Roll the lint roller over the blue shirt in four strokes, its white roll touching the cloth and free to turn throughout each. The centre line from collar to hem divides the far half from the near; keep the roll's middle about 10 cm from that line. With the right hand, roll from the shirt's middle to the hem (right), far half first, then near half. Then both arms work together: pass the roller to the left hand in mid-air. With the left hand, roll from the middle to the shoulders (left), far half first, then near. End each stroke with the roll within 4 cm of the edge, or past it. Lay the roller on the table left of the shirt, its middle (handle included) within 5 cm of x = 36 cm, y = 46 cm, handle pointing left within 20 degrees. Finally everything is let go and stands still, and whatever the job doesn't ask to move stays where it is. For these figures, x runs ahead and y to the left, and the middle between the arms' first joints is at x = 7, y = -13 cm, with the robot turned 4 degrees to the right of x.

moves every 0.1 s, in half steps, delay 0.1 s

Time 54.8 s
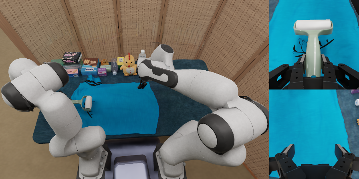C558 R506708394463593504510500599077e572608288 L389744373574567506508500400028e412615325

L586506460499498502490
L587508463
L587510463498498504490
L587510467498498504490
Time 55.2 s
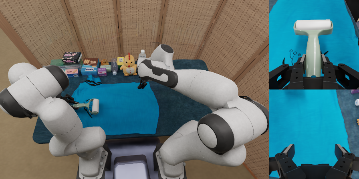C558 R506708394463593504510500599077e572608288 L402745367576565506508501400028e416611317

L587512469499496502490
L586514471
L586518475499494502490
L586520480501494503490
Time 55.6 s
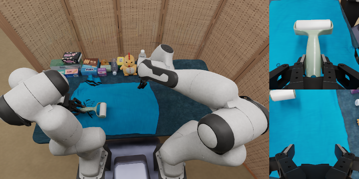C558 R506708394463593504510500599077e572608288 L416747361577563505507500400028e418609310

L560516490500494504490
L552518493499494506490
L544520496499494506490
L543522498499492506490
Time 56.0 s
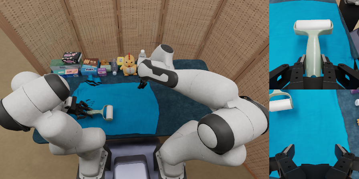C558 R506708394463593504510500599077e572608288 L426749357578563505507500400028e420608306

L530518501499494506490
L524522505501494507490
L516522507501496507490
L514524508501496507490
